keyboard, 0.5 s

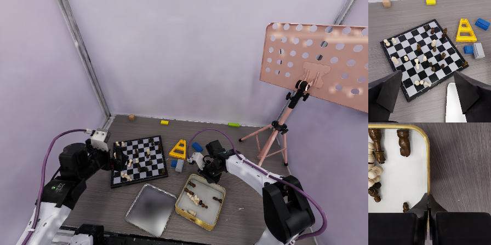R 139 769 374, -33 93 16, 45 1 89, 2. L -260 581 392, 28 37 89, 96 -6 -28, 86. Camera 828, 2 71 71, 100 -3 0

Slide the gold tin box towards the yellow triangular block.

R> d33 w35 e3 x2
